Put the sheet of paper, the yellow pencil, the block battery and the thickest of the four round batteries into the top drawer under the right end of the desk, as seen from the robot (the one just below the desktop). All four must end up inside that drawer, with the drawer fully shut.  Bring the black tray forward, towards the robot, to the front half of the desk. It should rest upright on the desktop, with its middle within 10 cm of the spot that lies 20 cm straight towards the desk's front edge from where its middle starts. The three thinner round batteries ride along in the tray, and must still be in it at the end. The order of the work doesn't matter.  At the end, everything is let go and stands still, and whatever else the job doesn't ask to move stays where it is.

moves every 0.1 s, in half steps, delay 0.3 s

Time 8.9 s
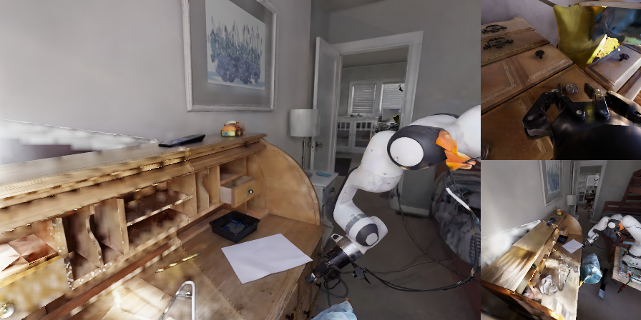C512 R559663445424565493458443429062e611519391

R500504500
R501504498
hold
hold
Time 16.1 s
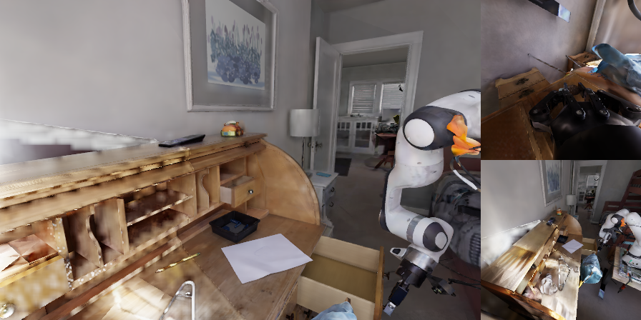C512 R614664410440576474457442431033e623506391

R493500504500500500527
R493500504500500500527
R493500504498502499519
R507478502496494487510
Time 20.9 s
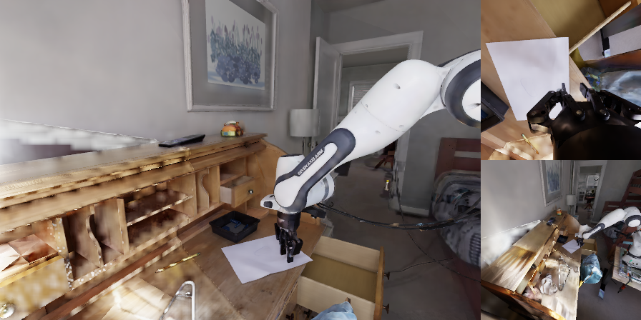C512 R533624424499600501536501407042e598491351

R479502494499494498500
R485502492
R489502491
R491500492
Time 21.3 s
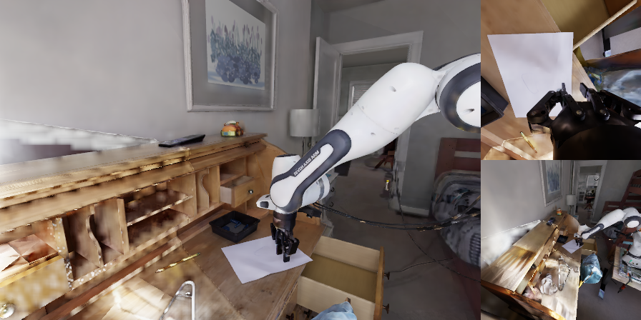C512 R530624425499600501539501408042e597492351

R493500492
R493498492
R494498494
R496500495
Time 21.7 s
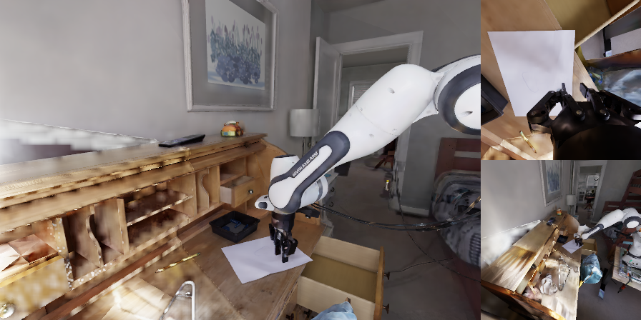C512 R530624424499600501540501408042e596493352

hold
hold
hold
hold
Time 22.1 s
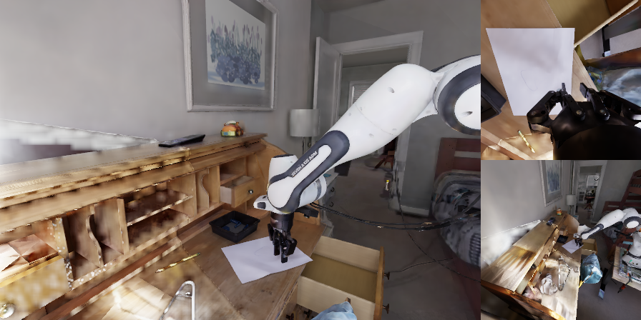C512 R529624424500600500541500409042e596493352

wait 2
R500506500
R500514500
R498530501
R497540503
R495544506501500502500
R492536507
R490530507
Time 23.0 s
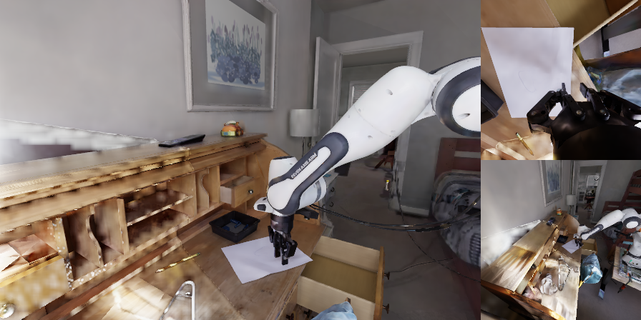C512 R529627423501600499540499409042e595494352

R490524507
R489522505
R491518505
R491518505
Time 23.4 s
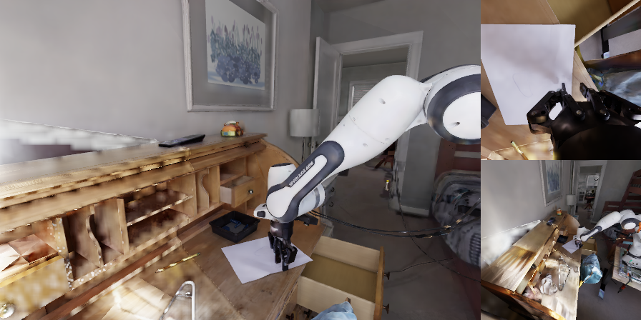C512 R530632423502600499541498409042e594497354

R491518505
R491520505
R491518505
R489512505
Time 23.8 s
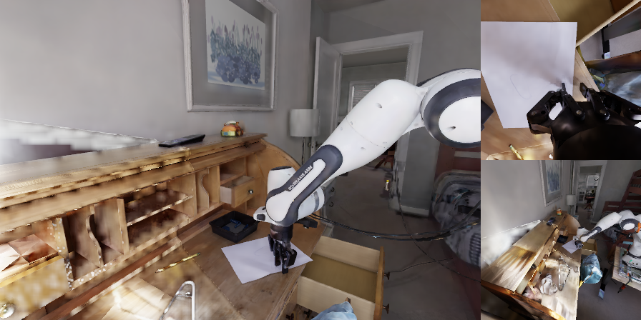C512 R530634423502600499541498409042e593498355

R489508505
R491506505
R490508503
R490506503502500506460
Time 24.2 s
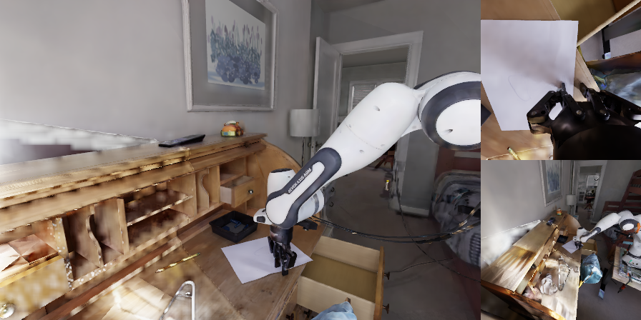C512 R530635423502600499540499409042e593499355

R492506502501498504460
R498508499501498502462
R500508494500496500472
R503510495499498498481
R505510496499498498491
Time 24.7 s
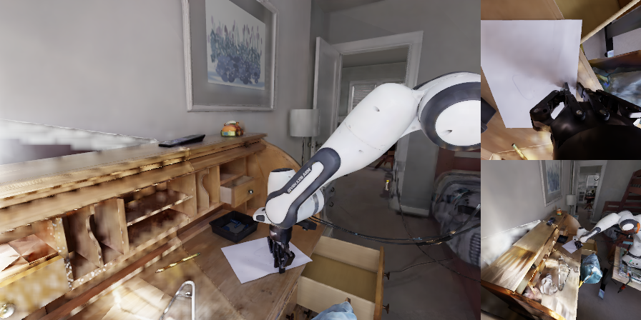C512 R528635424500600500540501408019e593499355

R506508498499498498491
R506508498499498498491
R506508498
R506508498
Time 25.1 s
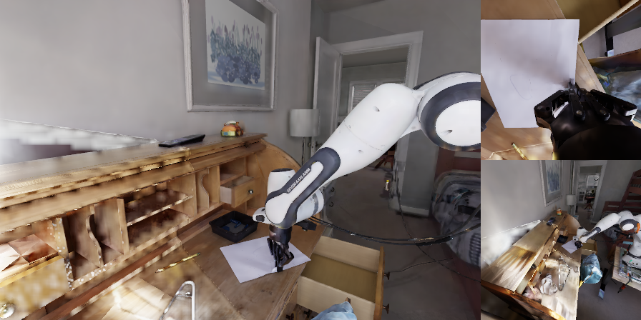C512 R528635424500600500540500408009e593499355

R506508498
R506508498
R506508498
R506508498
R506508498
R506508498
R506508498
R506508498
R506508498
R506508498
R506508498
R506508498
R506508498
R506508498
R506508498
R511502495
R515496493
R529478487
R545460482
R570446489499494498491
R590434500499488498491
R576436502502488499491
R575444519502482501491
R575456533502478501491
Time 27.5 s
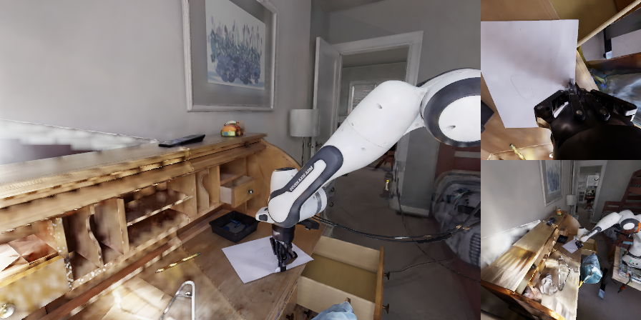C512 R535633424500600500543499410009e595496355

R584464549502472499491
R566470538500480500491
R562472539500478500491
R560472540500476500491
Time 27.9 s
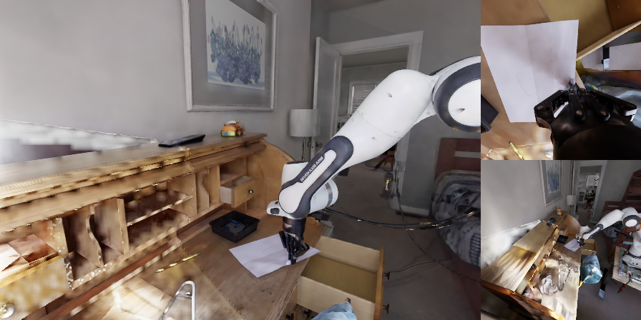C512 R544630431500600500551500414009e600492357

R567472548500470500491
R556472539500476500491
R559470543501476502491
R560470546501474502491
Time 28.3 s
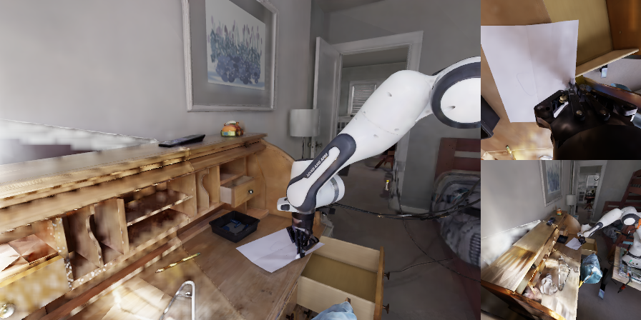C512 R552630437500600500559500420009e602492361

R565470555502470501491
R551470545502476499491
R553470549502476499491
R553472551502474499491
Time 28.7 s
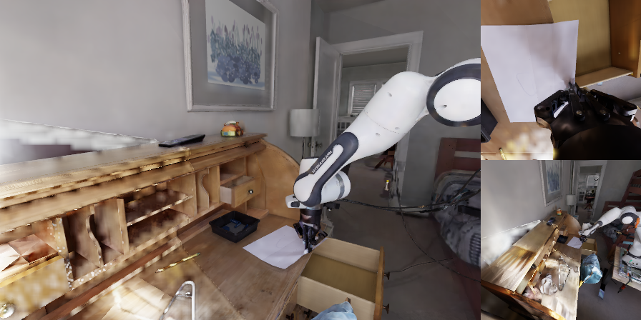C512 R562630446500600500570500428009e606491365

R561474557500470500491
R550476545500476500491
R559488536500480500491
R566502526499480498491
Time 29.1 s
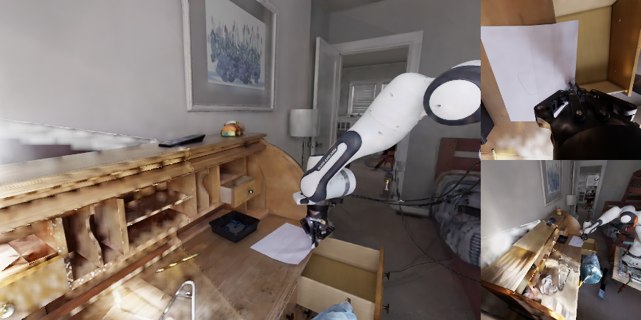C512 R570629453500600500577500436009e609492369

R562508517499482498491
R566522498501486498491
R566534482501490498491
R567542467502492499491
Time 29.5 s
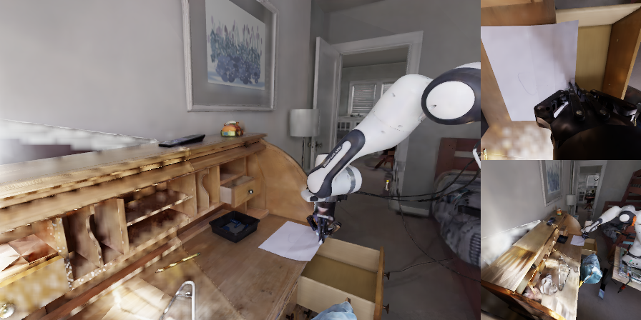C512 R580631459499600499583500444009e613492373

R549528470
R547532469501496498491
R544536468
R550548464499498498491
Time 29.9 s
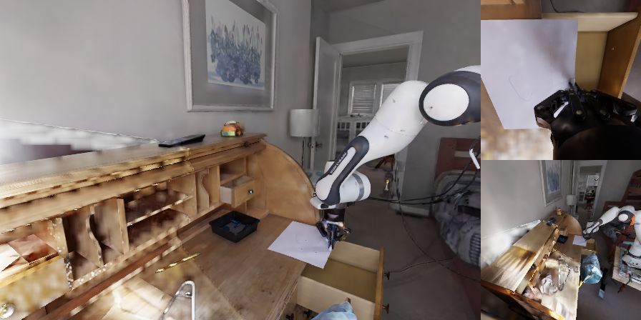C512 R589639456501600499584499446009e615493376

R539536471
R537544476497500497491
R533550479496500495491
R535562477496500493491
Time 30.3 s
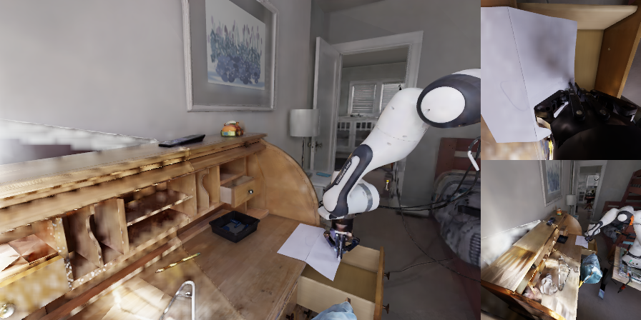C512 R595646452502600499585497447009e615495378

R526548482496500495491
R525548486498500494491
R520542490498498494491
R517536495498500494491
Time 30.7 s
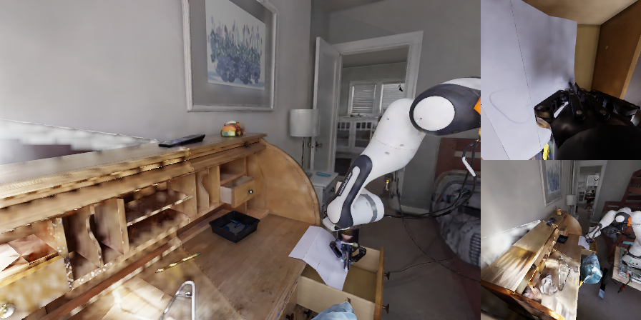C512 R601656448506600496584493447009e614499381

R514532498
R507518504499500498491
R506512505499500498491
R504508507
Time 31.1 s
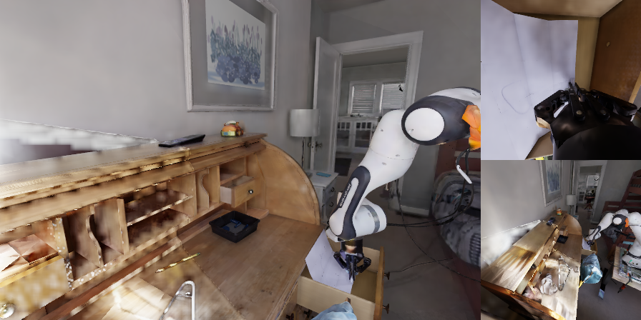C512 R604663445509599494584489447009e612504383

R504506505499500498491
R504506505
R504506505499500496491
R504506505
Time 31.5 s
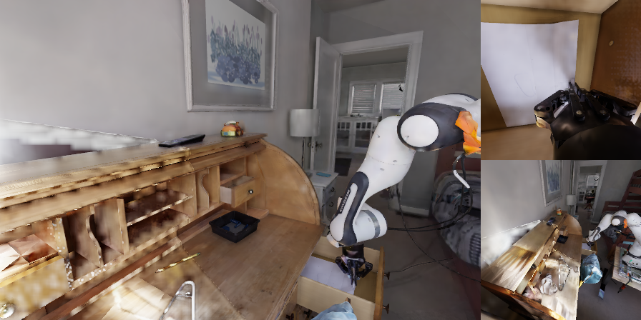C512 R606667444511599493584487447009e611507385

R504506505
R502500506
R500494506
R499490509
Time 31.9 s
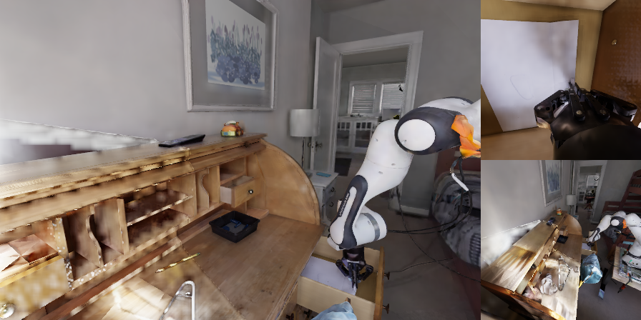C512 R607670443512599492584486447009e610509386

R499486509
R499486509
R499486509
R498486507
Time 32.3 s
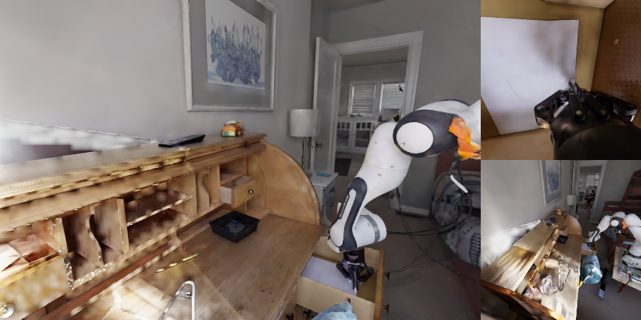C512 R607671443512599492584485448009e610510386

R499488504
R498488501
R499490496
R498492494
R500494494
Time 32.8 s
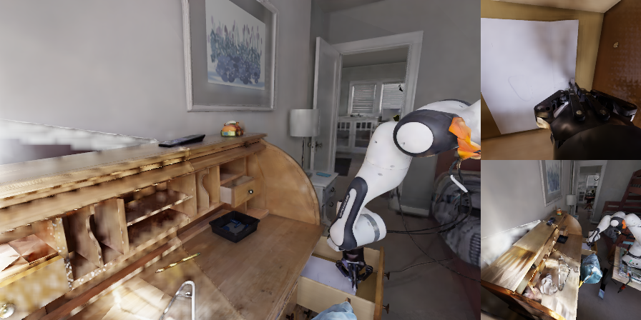C512 R607670445512599493584486447009e610510386

R501498491
R504498493
R504500493
R503498495
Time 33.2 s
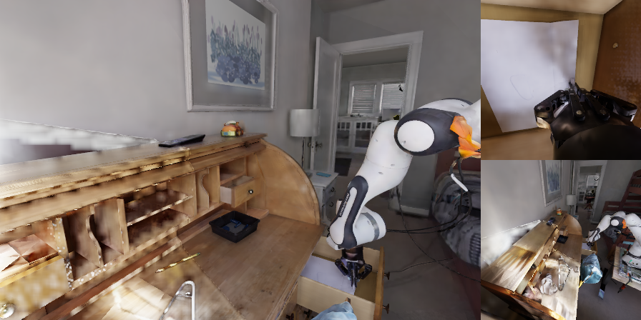C512 R606669445512599493584486447009e611509386

R501498498
hold
hold
hold
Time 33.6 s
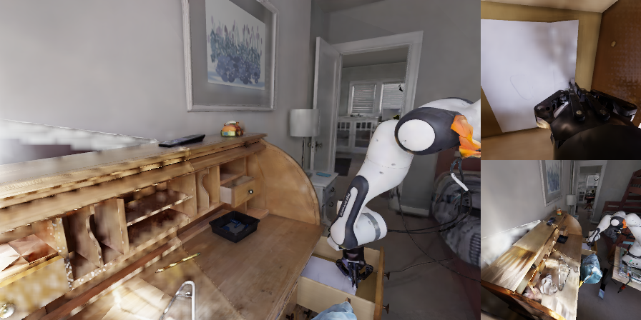C512 R607669444512599492584486447009e611509386

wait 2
R500502500499500498531
R500502500499500498531
R499502502499500498530
R499500502500500500520
R499500504500500500511
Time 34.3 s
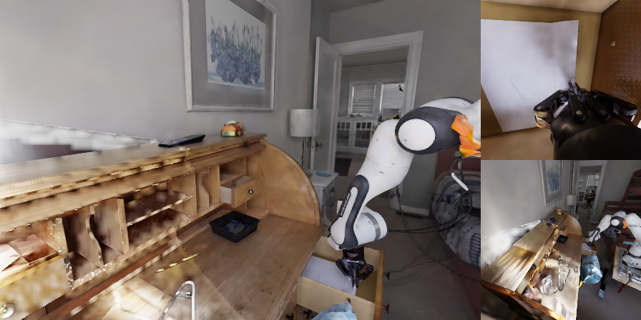C512 R607669444512599492584485447020e611509386

R499500504
R499500504
hold
hold
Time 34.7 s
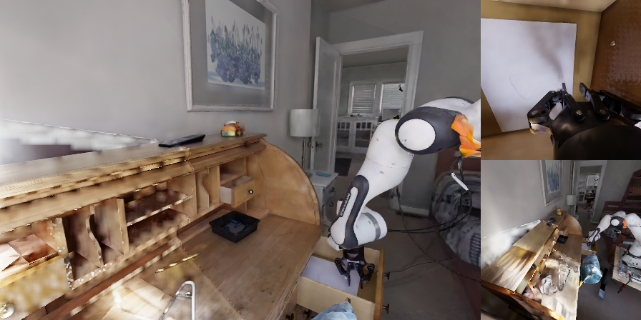C512 R607669444512599492584485447040e611509386

hold
hold
hold
hold
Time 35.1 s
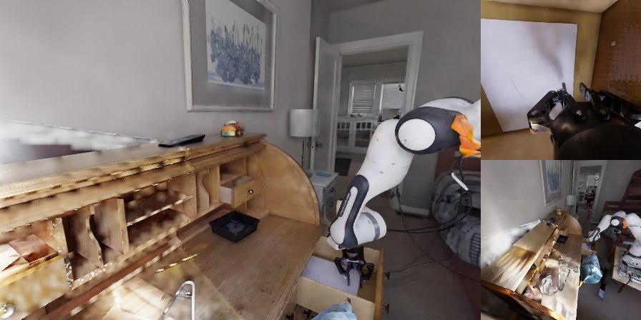C512 R607668444512599492583485447040e611508386

R500492500500502500500
R498480501501506502500
R496446499504514507500
R491414497505522511500
R484376495507532517500
R476348491508540520500
R460338493507544523500
R448336495508548525500
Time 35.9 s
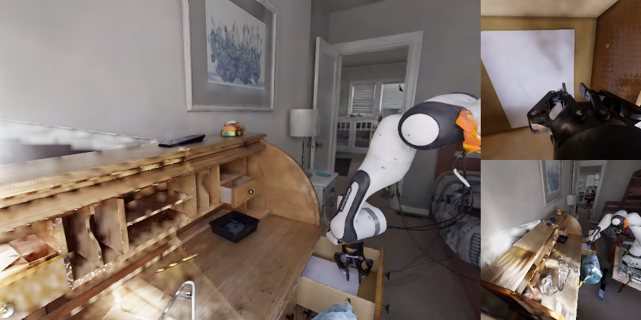C512 R605659447508600495578491438040e615501382

R435346499508548525500
R427358501510550524500
R410382500510550524500
R398404500510550524500
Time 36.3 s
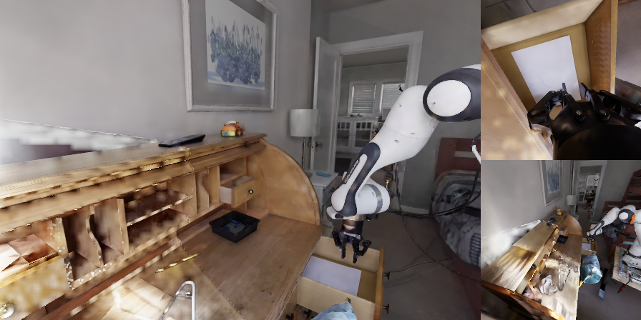C512 R598638450497600498564501423040e620489375

R394436497507544523505
R397460498506540519505
R401476505508538519505
R399488512509536516500
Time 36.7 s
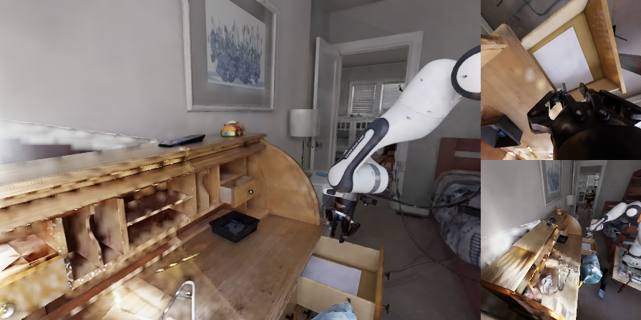C512 R584621452486599505543511411040e624482368

R398496515511534515500
R395502518511534515500
R417510517510526512500
R418512519510526512500
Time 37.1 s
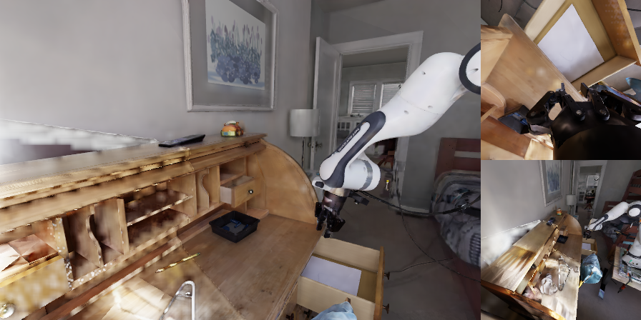C512 R567616452479597511524516404046e621481365

R415512522510528512500
R403510524510532514500
R419510521508526512500
R414512520508526512500
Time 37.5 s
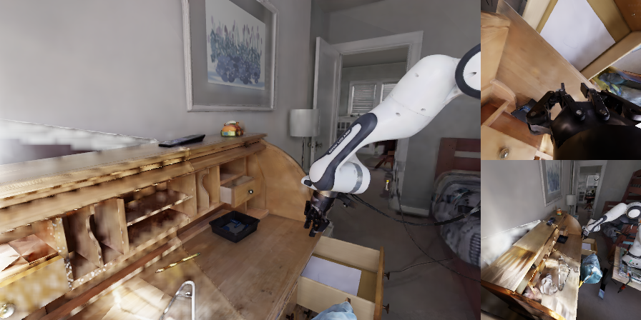C512 R557616453476596516513520403046e617483364

R413512523510528514500
R403510526510530514500
R419512521510526512500
R417512523510526512500
